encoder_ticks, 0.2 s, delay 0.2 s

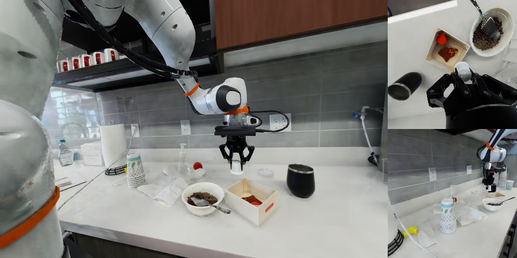R joints -7 14 -16 -124 6 136 -27, 513 -219 127, -2 1 -100, 0 100 1, 36. Camera -12 -311 350, 88 46 -11, 46 -89 -8
1966,2206,1863,638,2114,3599,1739,36

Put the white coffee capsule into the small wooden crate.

1935,2181,1861,602,2103,3625,1613,0
